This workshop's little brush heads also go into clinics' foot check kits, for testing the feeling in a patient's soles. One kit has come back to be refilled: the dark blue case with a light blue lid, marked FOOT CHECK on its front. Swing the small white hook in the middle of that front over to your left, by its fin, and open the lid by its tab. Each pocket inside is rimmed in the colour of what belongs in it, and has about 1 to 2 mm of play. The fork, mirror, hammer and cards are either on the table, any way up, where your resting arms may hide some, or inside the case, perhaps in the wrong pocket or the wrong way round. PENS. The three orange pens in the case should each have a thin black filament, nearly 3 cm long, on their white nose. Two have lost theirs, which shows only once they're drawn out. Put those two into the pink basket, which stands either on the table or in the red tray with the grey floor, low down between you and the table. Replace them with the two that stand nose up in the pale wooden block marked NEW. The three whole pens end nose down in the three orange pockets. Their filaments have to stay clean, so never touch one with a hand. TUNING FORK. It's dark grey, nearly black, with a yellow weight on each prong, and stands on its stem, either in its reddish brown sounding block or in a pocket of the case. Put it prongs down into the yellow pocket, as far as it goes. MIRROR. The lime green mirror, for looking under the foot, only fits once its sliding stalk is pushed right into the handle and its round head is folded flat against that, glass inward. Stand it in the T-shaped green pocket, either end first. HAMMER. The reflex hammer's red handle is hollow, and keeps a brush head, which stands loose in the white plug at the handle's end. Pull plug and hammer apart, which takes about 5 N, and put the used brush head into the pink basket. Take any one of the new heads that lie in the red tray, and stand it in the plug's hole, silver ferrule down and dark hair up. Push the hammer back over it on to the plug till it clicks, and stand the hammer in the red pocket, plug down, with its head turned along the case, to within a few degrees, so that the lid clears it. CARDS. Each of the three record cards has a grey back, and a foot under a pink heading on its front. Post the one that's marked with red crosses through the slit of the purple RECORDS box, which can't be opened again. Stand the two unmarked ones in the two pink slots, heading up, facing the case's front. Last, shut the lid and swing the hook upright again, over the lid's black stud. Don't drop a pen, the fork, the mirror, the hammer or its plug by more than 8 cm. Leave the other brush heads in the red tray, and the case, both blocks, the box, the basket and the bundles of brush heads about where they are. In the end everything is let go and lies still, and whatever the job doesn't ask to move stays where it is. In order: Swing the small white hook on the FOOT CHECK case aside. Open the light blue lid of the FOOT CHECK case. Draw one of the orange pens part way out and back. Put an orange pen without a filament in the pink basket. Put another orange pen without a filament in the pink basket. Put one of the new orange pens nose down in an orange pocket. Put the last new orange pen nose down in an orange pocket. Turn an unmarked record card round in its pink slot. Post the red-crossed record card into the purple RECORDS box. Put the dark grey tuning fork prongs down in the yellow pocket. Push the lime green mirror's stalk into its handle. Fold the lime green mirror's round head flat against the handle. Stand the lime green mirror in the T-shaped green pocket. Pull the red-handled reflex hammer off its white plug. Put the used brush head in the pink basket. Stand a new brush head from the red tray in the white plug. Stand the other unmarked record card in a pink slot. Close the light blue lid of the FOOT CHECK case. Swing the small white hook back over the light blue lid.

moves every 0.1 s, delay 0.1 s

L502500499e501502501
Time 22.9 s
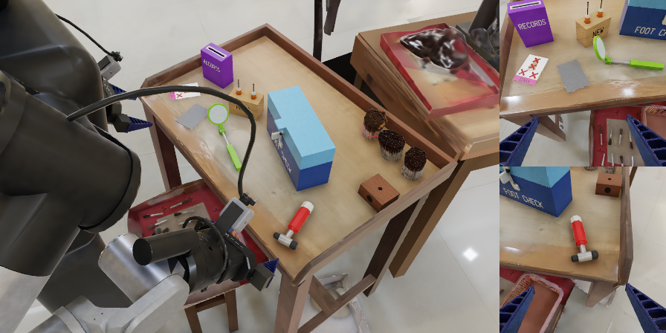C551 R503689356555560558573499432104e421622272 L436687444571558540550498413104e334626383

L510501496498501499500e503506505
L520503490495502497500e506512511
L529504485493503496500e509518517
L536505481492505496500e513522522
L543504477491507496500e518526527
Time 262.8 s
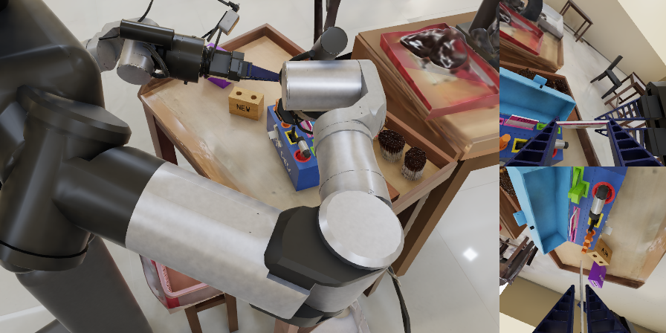C551 R523654415502578563417536457014e520596301 L517648426599516496508432428055e383645439

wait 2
R500491492
R500482485
R502483477499495493500
R501490472499489486500
R500503471499483480540 L504510511507499506490
R500513471498480475540 L509520522514498513490
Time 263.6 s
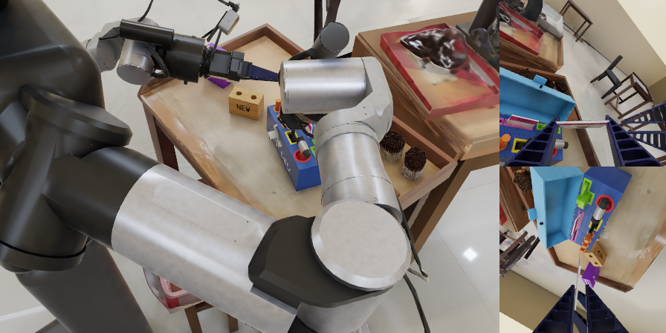C551 R524648404507577563433551445028e518589292 L517650428598520497511434425055e386642442

R500519470496479474540 L514530534521498522490
R499519470495478474522 L516537541525499527490
R500519471494479474510 L517535542524502527490
R500519470493479474500 L516534539521503527490
R499519470492479475500 L512526529515502519490
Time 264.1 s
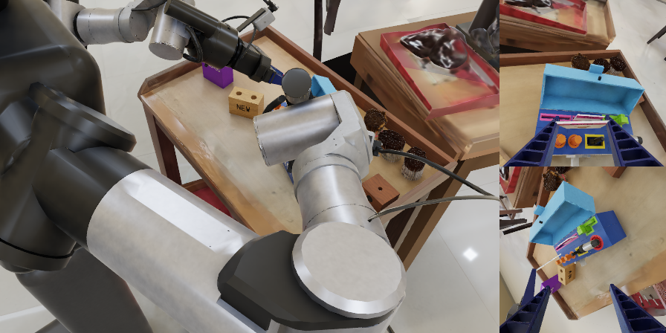C551 R526656390521575563492565425069e513582282 L524668447579560512531478407055e403632453

R499519470492479475500 L508520516508501511490
R499519470491479475500 L502514506503501506490
R498519469489480475500 L500505502
R498517473490483478500
R498516476491485480500
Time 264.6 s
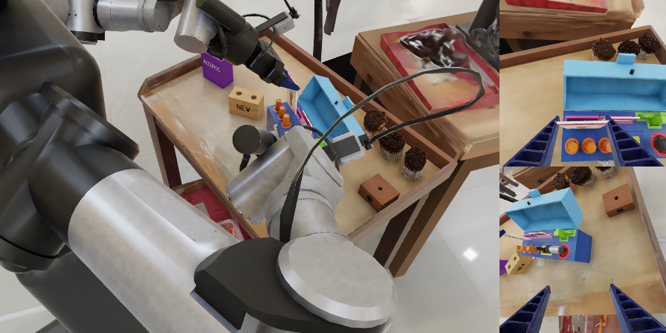C551 R527664377533571562548543424069e509578277 L526672451573566515531487406055e412626454

R499513481493489486500
R497510486495493492500
R499505493497497497500
R499503496
hold
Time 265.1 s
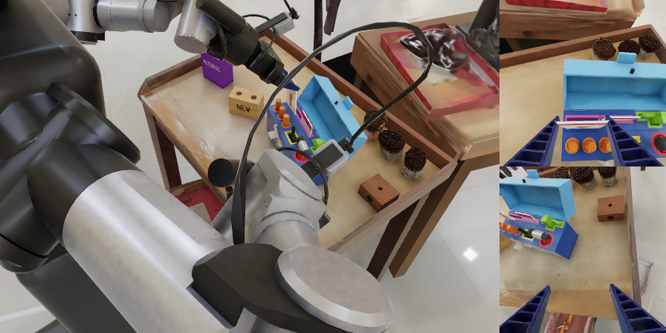C551 R526667371536571561562530428069e507578275 L525673451573567515531487406055e412626454

hold
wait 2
L504501500
L508501501
L509501500
L507501500
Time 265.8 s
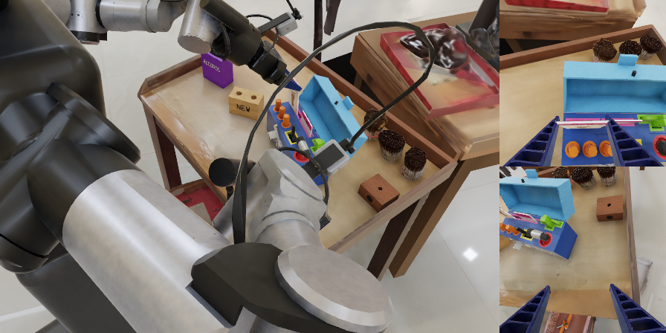C551 R526667371536571560562530427069e507578275 L528673452573567515531488406055e413626454

L505502500
L503501500
L502501499
L501500498
hold
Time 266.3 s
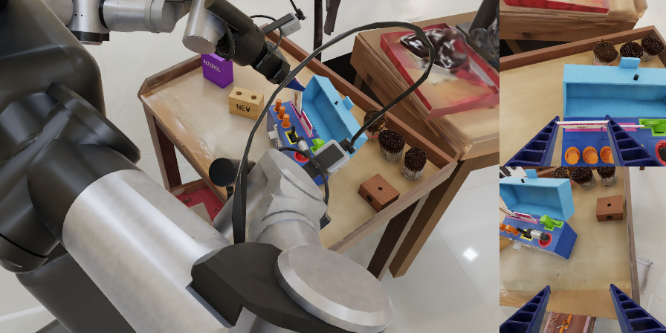C551 R527667371536571560562530427069e507578275 L529674452573567515531488406055e415625453

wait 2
L501500498500501499490
L501500498
L500502499
L500502500
L500504500
L499505501
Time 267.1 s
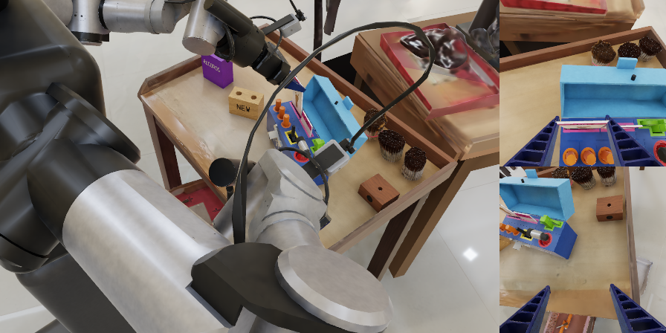C551 R527667371536571560562530427069e507578275 L529674451574566515530487406055e414626453

L499505502
L499505502
L500507501
L501508500
L501506500
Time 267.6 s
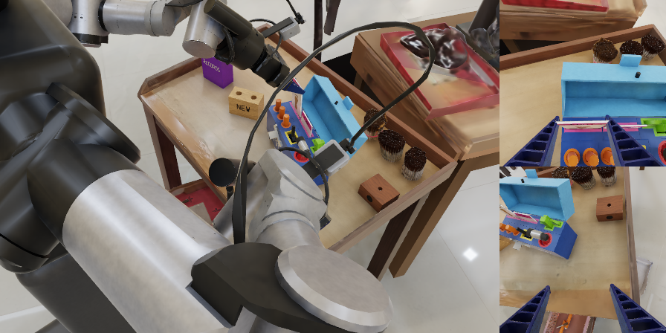C551 R527667371536571560562530427069e507578275 L529677452574566515530488406055e414626452

L500503500
hold
hold
L501504496507500501490
L503508492514500503490
L501513493509500503490
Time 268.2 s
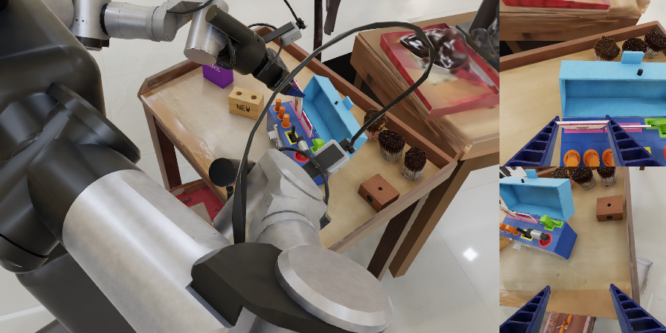C551 R527667371536571560562530427069e507578275 L530679450572566522531498405055e415628450

L499516497
L498519499
L499519500
L501514500
L501510500
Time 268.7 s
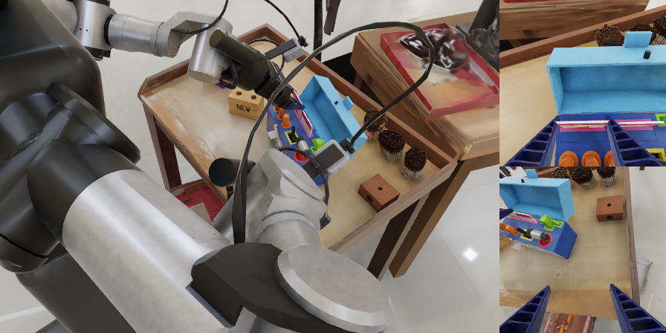C551 R527667371536571560562530427069e507578275 L530686450572566523531500405055e417630447

L500507500500500500514
L499506499500500501510
L500502499500500500508
L500502495
L500502495
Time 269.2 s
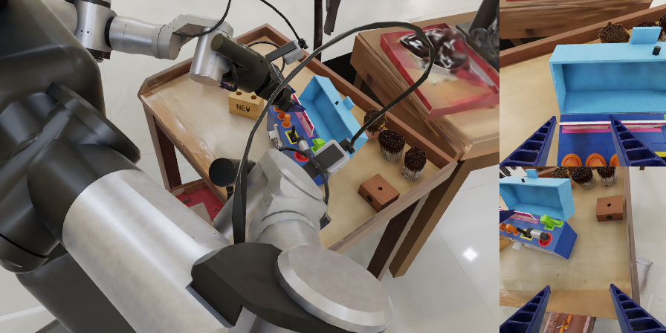C551 R527667371536571560562530427069e507578275 L530687451571566524531501405063e417630446

L500502495
L500502495
L500502495
L500502495
L500502495
L500502495
L500502495
L500502495
L500502495
L500502495
L500502495
L500502495
L500502495
L500502495
L500502495
L500502495
L500502495
L500502495
L500502495
L500502495
L500502495
L493492493
L485483491
L498468489499501498487
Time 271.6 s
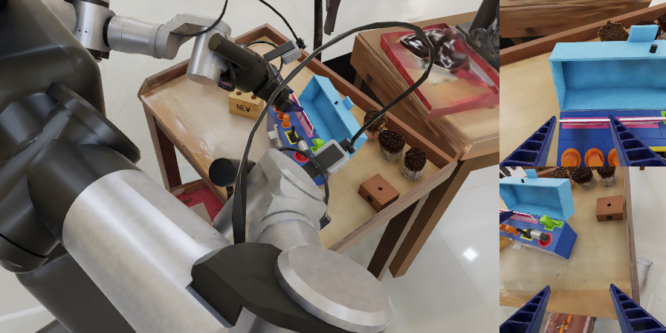C551 R527667371536571560562530427069e507578275 L527684449571566523531500405064e418630446

L513459490500501497486
L535461485502501493492
L548472480503500491500
L548492481502500492500
L545504486502500493500
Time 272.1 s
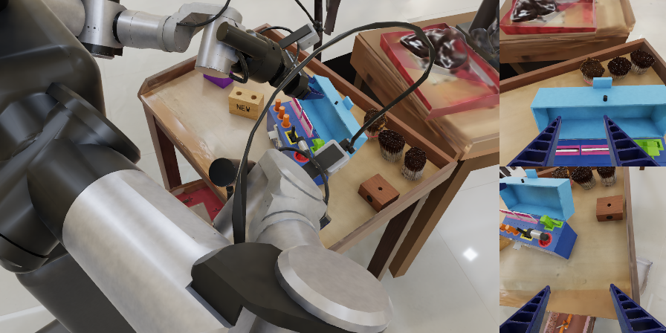C551 R527667371536571560562530427069e507578275 L544669441579556524530499405051e425627442

L529514493502499496500
L516516496
L506511501e507495496
L502503501e503495502
L501499502
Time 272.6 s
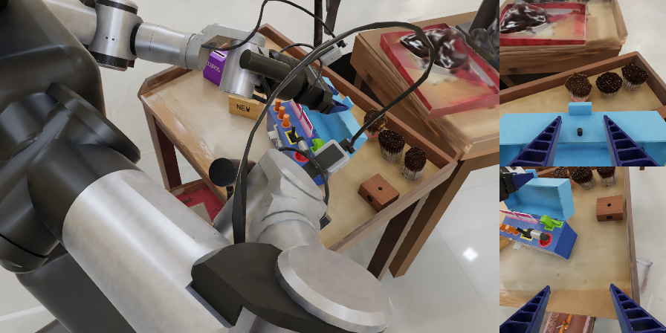C551 R527667371536571560562530427069e507578275 L553674438581553526530500405051e434625434

hold
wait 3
L506505504
L511510506
L512510506
L511509505
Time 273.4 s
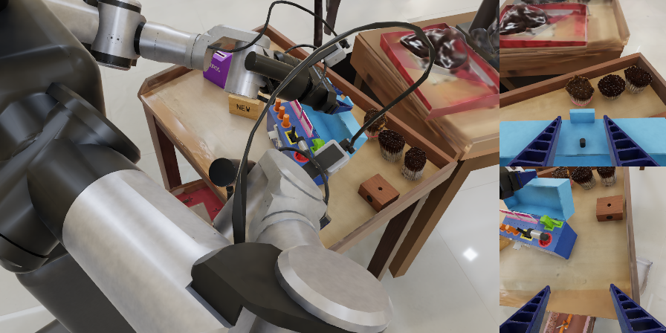C551 R527667371536571560562530427069e507578275 L556677440581553526530500405051e436623432

L507504503500499500494
L502502501500499500494
L500500500500500500488e502496503
L500500499500500500488e501496503
L501498501501500500488
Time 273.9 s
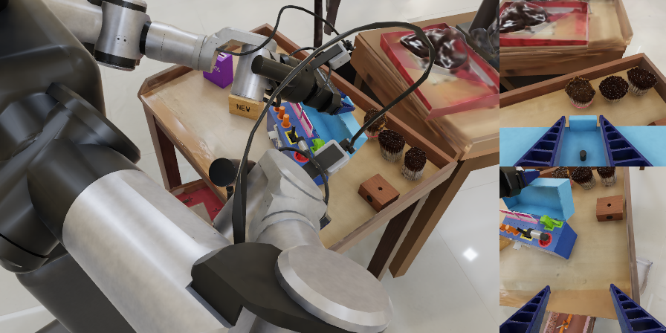C551 R527667371536571560562530427069e507578275 L558679441580553526531500405036e439621429

L501499499500500500488
L499501500500500500488
L499501501500500500488
L499501501500500500494
L499501501500500500494
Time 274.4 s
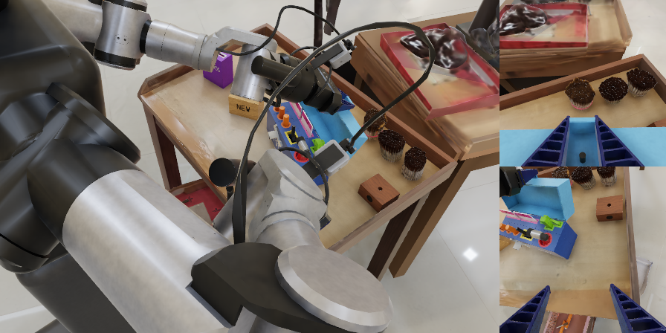C551 R527667371536571560562530427069e507578275 L558678441581553526531500405030e439621429

L499501501500500500494
L500501501500500500504
hold
hold
hold
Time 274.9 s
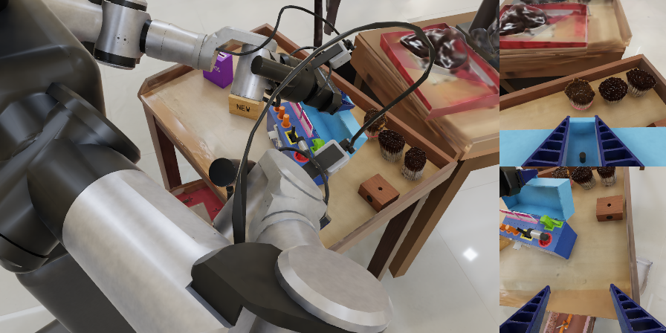C551 R527667371536571560562530427069e507578275 L558678441581553526531500405030e438621431

L491491498
L482482495
L473480492
L469481490
L465487489
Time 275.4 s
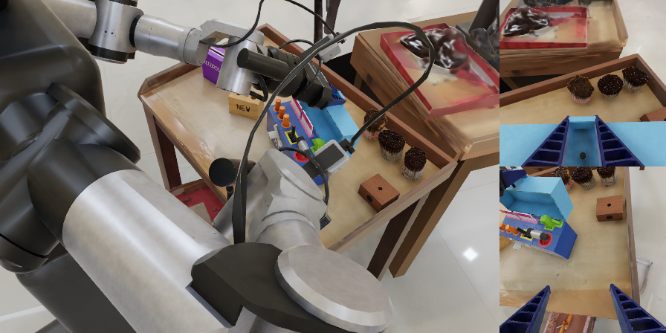C551 R527667371536571560562530427069e507578275 L549671438581553526531500405030e431624439

L463492488e477505521
L462499488e477506518
L462504488
L464511488
L465516489
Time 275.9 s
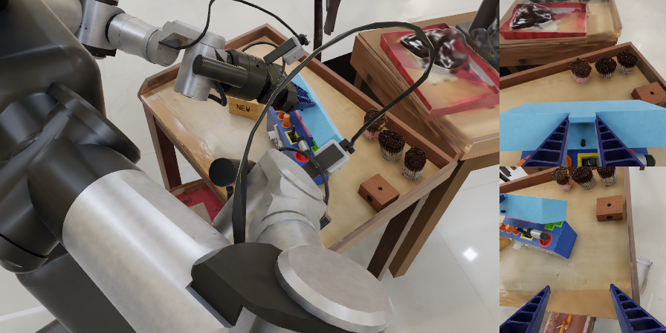C551 R527667371536571560562530427069e507578275 L530670432581552526531500405030e419629446

L469522490
L472525491
L479523494
L485519496
L491514497
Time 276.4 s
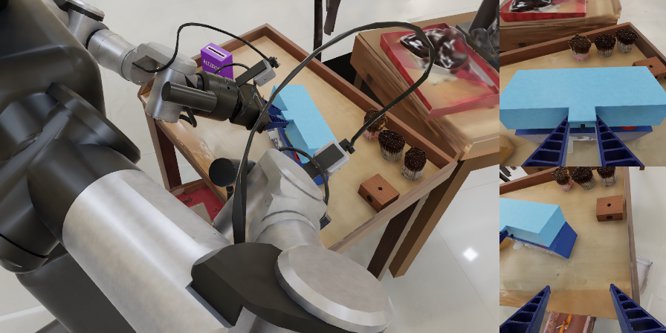C551 R527667371536571560562530427069e507578275 L519680428581552526531500405030e409635446

L492515498
L495509499500500500516
L498504500500500501516
L501498500500500500511
L502497499
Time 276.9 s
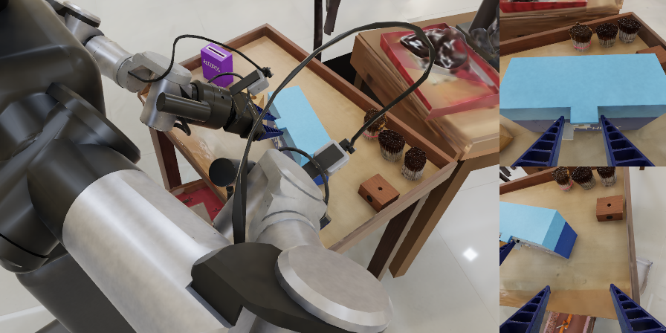C551 R527667371536571560562530427069e507578275 L516684428580554527531501405045e407636446

L502497499
L502497499
L502498498
L502498498
L501499499
L501499500
hold
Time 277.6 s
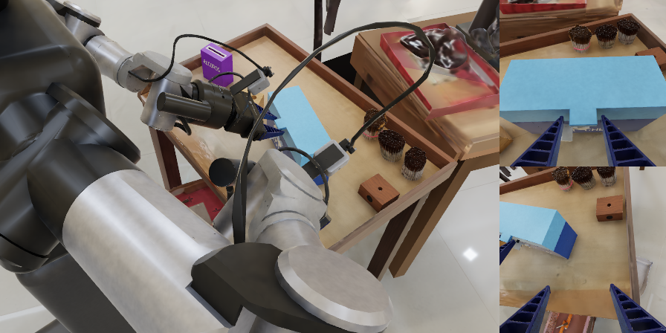C551 R527667371536571560562530427069e507578275 L517683427581553526531500405045e406636446

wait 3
L490496497
L481491494
L473509495490501502494
L470529498482502503494
L482535513482501504490
L498531520484501504493
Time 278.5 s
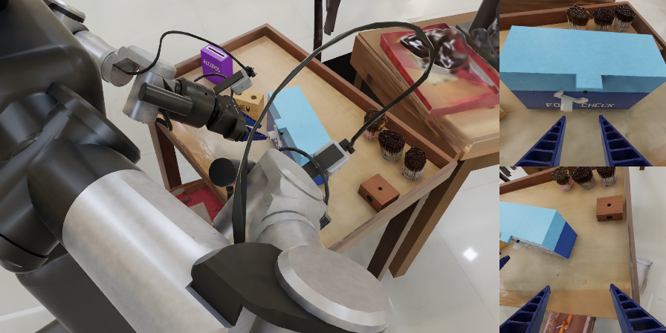C551 R527667371536571560562530427069e507578275 L506691426579560512529482406037e398635451

L506520524490500503500
L506513519495500502500
L504506509
L501503505
hold
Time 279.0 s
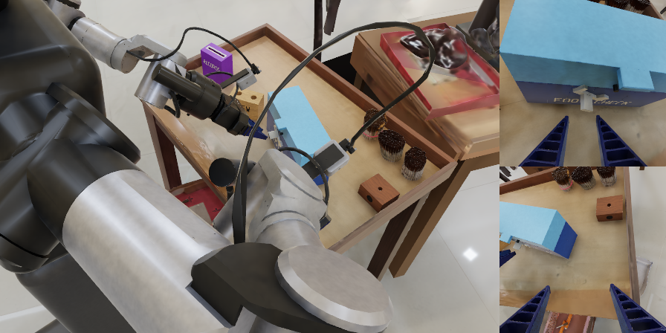C551 R527667371536571560562530427069e507578275 L508697433577563506529473408034e397632454

hold
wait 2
L506506500500499501500
L513511500
L514510498501499501494
L511507499503500502494
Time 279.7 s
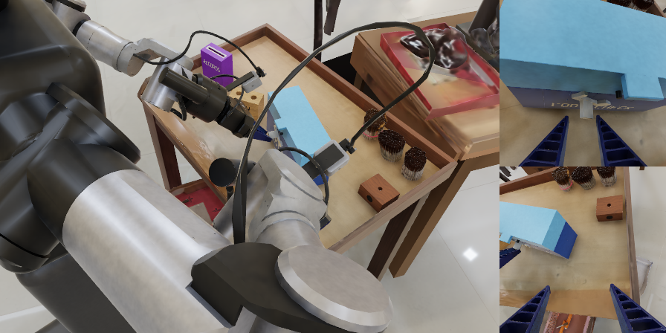C551 R527667371536571560562530427069e507578275 L512700433576564507531473409031e401633452

L508498496506500502492
L504492495509500503494
L503489490509501503500
L504488490508501502500
L504489489508500502500
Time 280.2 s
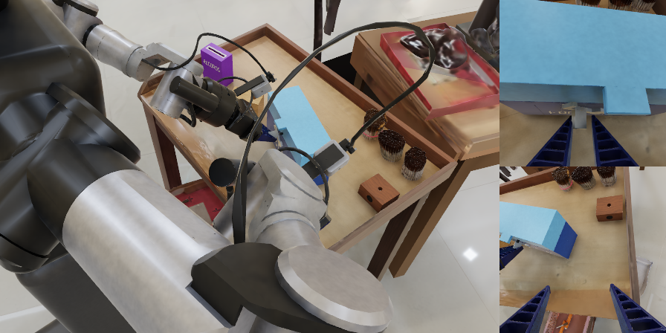C551 R527667371536571560562530427069e507578275 L514698432573567517532489406023e408633449

L504488487508501502500
L505489485508502502500
L505492485509501502500
L503496489505501501500
L501499495
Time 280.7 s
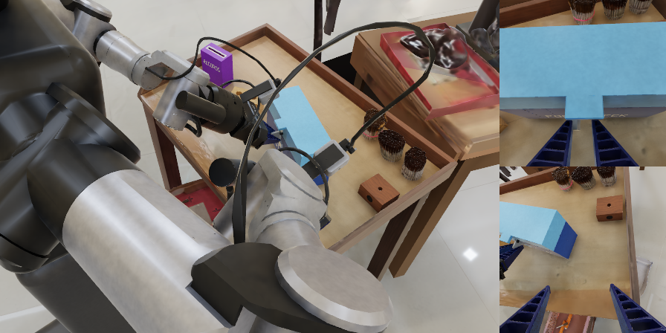C551 R527667371536571560562530427069e507578275 L516694427570566526532503405023e414633445

hold
hold
L494496498500500500537
L489491497500500500537
L479481493500500500524
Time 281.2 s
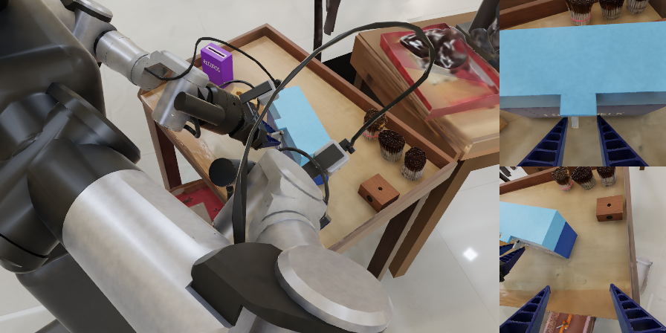C551 R527667371536571560562530427069e507578275 L514692426570566526532504405054e414633446

L472473489500500500505
L476475488
L482481490
L490490496
L497496499
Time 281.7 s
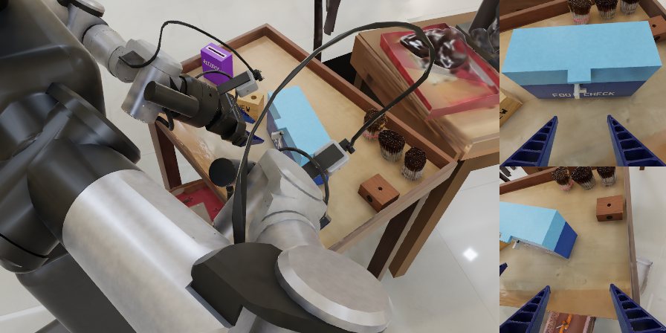C551 R527667371536571560562530427069e507578275 L504682421570567526531504405059e410632449

hold
hold
hold
hold
hold
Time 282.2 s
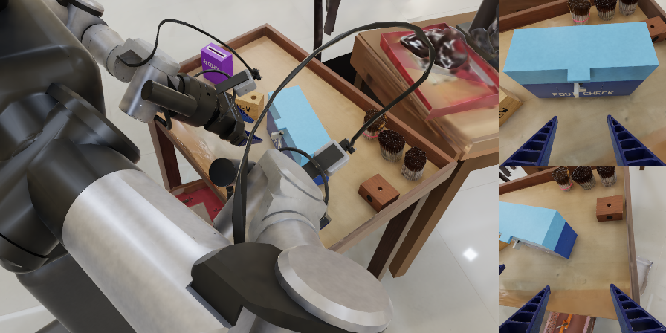C551 R527667371536571560562530427069e507578275 L504682422570567526532504405059e409632449

hold
hold
hold
hold
hold
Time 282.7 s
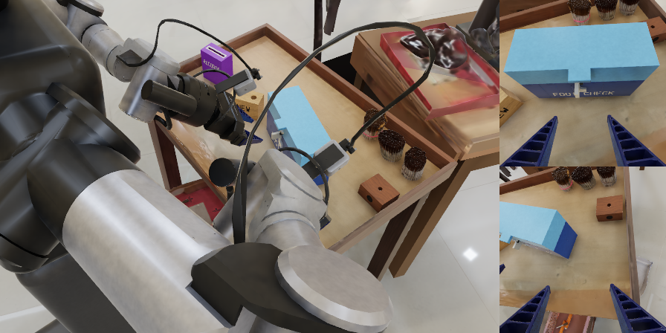C551 R527667371536571560562530427069e507578275 L504682422570566526532504405059e409632449

hold
hold
hold
hold
hold
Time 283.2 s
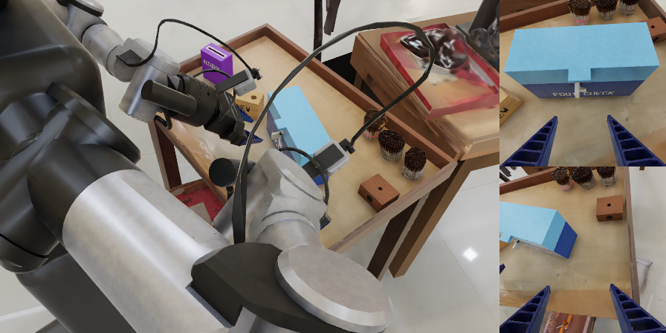C551 R527667371536571560562530427069e507578275 L504682422570566526532504405059e409632449

done
